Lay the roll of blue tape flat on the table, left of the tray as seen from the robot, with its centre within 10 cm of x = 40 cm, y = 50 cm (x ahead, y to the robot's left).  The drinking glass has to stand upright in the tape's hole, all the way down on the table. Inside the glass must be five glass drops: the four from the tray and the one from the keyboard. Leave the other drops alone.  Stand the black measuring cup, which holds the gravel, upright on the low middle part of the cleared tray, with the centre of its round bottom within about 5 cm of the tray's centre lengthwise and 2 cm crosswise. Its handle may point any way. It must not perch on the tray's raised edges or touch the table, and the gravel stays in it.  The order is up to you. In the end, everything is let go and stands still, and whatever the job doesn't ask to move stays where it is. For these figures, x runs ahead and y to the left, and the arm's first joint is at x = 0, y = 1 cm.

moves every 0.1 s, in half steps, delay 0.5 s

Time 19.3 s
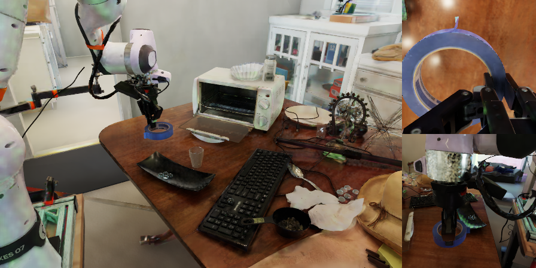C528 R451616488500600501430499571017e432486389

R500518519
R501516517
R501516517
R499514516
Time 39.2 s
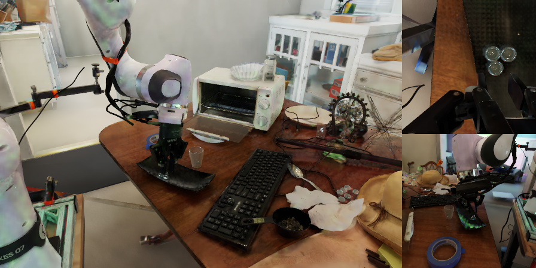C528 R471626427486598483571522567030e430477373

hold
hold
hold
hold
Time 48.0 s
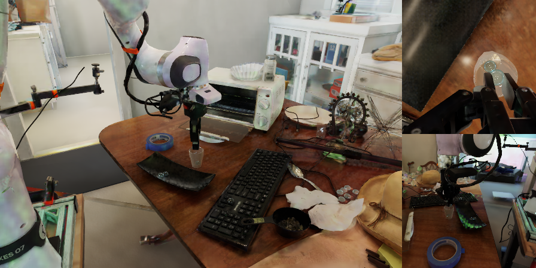C528 R494616447500600499506501600017e435479375

R507510504501500498490
R503506502501500498493
R502506501
hold
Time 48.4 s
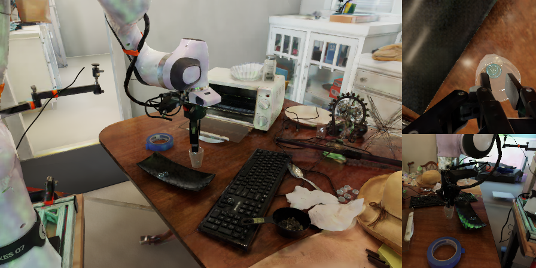C528 R494618447499600499506501600027e436480375

hold
hold
hold
hold
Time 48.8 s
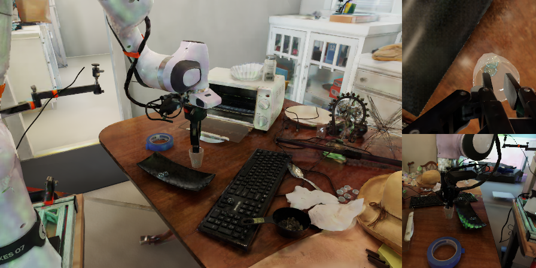C528 R495619448500600500506500600021e437481376

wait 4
R501474498
R498452499
R473450483
R444456465
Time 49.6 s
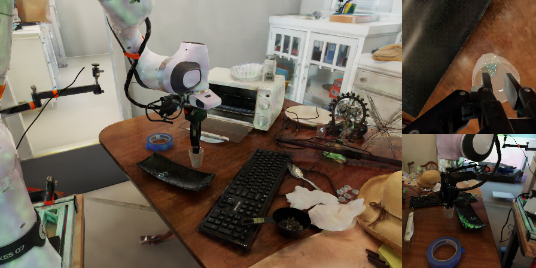C528 R495620448500600500506500600021e437481376

R441472463
R431488456497498505509
R429500455498496503509
R436506462498482506508
R445508468501468506500
R455506474501458506500
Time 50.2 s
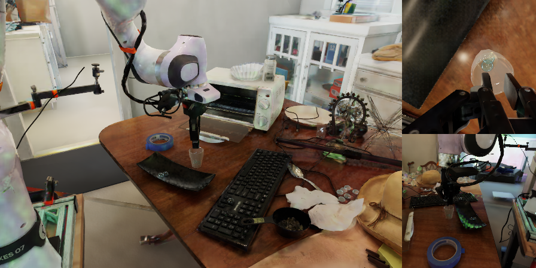C528 R494614447502600501505499600021e434478374

R460506477503454507500
R462508478502452508500
R463508479504450509500
R463510479504450509500
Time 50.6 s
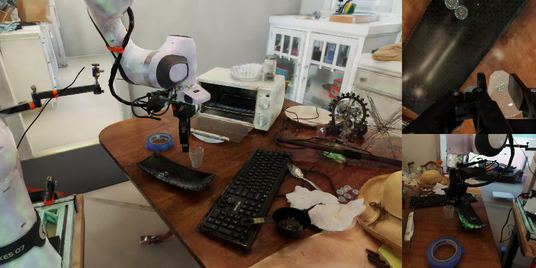C528 R485615442500600499499501600031e430475371

R465510480504450509500
R466512479504448509500
R467512481504448509500
R468514482505450508500
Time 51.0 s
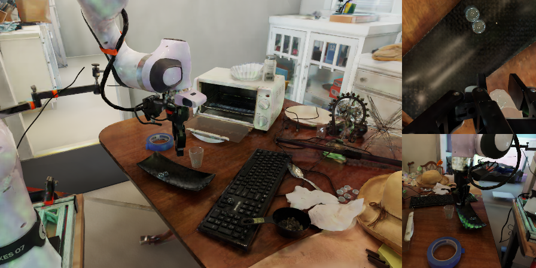C528 R480617439498600498475502597031e428475370

R472514485505450508500
R475518487503464507500
R479520489502480504500
R484522492502492504500
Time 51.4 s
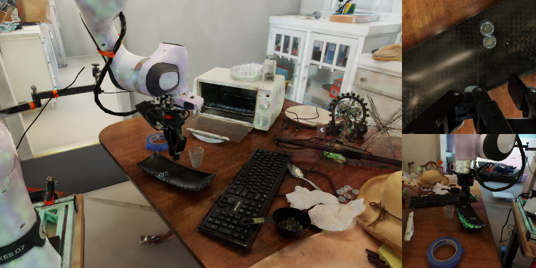C528 R476619437495600497451500587031e428475369

R484524495
R488524497
R488524497
R488524497
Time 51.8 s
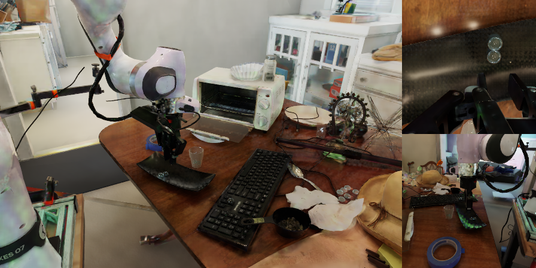C528 R473622435493600496432499574031e428475369

R491518499
R494514498
R496508500
R497506501
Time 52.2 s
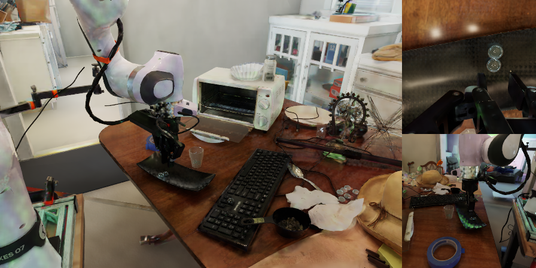C528 R471624434493600496431498572031e429475370

R497506501
R497506501
R496504500
R497504501
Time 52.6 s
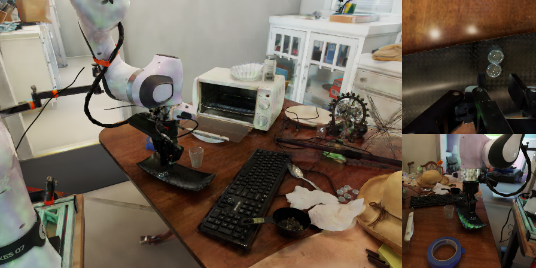C528 R471626433493600496431498572031e430476371

hold
hold
hold
hold
hold
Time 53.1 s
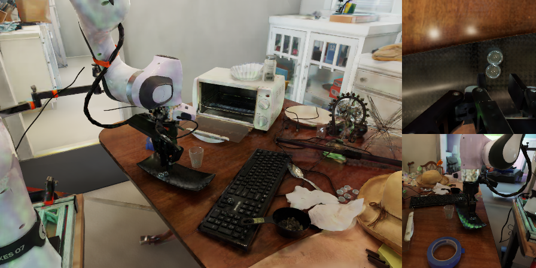C528 R470627433492600496430497572031e430476371

R498510499
R498522499
R498526496
R498528496
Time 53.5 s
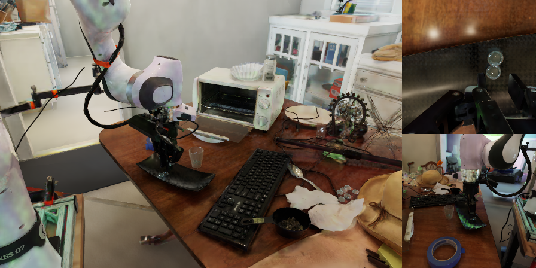C528 R470627433492600496430497572031e431476371

R499524497
R502518497
R504512498
R505506496
R507502497499498497493
R507500497499498497493
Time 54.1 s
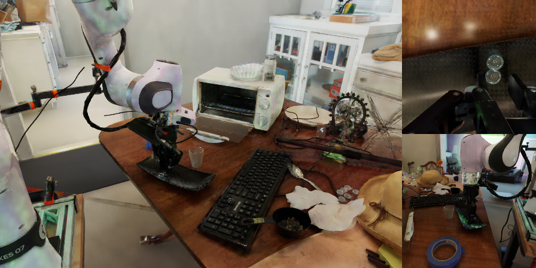C528 R469630433492600497430496572031e432477372

R505500496499498497494
R506500494
R506500494
R503500495
